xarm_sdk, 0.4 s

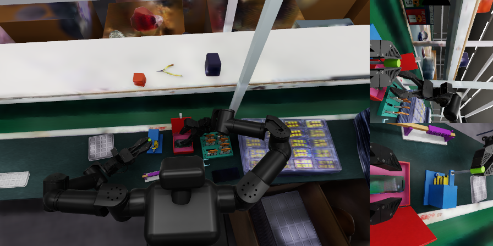R 405 -10 99, 0 62 -79, 100 1 1, 58. L 362 176 182, 59 -80 -2, -80 -59 0, 17. Camera -108 -19 1274, 47 -1 -89, -6 -100 -2
right.set_servo_cartesian([405.5, -9.8, 99.2, 179.6, -38.0, 91.0])
right.set_gripper_position(458)
left.set_servo_cartesian([362.1, 176.1, 182.1, -174.0, -88.7, -59.5])
left.set_gripper_position(134)

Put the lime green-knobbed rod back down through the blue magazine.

right.set_servo_cartesian([405.5, -9.7, 99.1, 179.7, -37.9, 90.9])
right.set_gripper_position(467)
left.set_servo_cartesian([362.2, 176.1, 171.0, -177.4, -88.5, -56.1])
left.set_gripper_position(0)
